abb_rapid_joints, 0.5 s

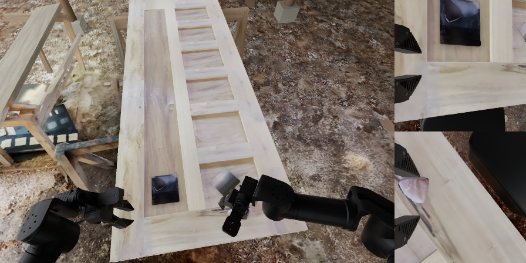R joints -67 -43 89 -108 18 16 81, 397 -94 35, -1 1 -100, 60 80 0, 63. L joints -38 71 -41 -102 8 23 -78, 420 306 107, 1 -38 -93, -100 0 -1, 36. Camera 217 75 943, 54 -7 -84, -14 -99 0
T_ROB_R: MoveAbsJ [-66.8,-43.0,89.4,-108.5,18.3,16.0,80.7], vmax, fine, tool0;
T_ROB_R: g_MoveTo 62.9;
T_ROB_L: MoveAbsJ [-38.1,70.6,-41.3,-102.4,8.2,22.6,-78.0], vmax, fine, tool0;
T_ROB_L: g_MoveTo 35.5;

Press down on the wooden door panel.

T_ROB_R: MoveAbsJ [-66.4,-43.7,90.3,-109.2,19.1,15.8,80.0], vmax, fine, tool0;
T_ROB_L: MoveAbsJ [-38.0,71.1,-41.1,-102.5,8.5,22.3,-78.0], vmax, fine, tool0;
T_ROB_L: g_MoveTo 36.3;
